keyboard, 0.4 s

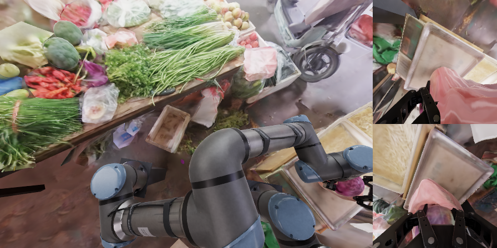R 665 755 -79, -32 93 18, -50 0 -86, 59. L 583 754 -34, 36 91 -21, 50 0 87, 58. Camera 766, -6 96 28, 100 6 0

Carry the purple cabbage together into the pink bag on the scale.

R> f3 w1 x1 L> f4 w1 x1
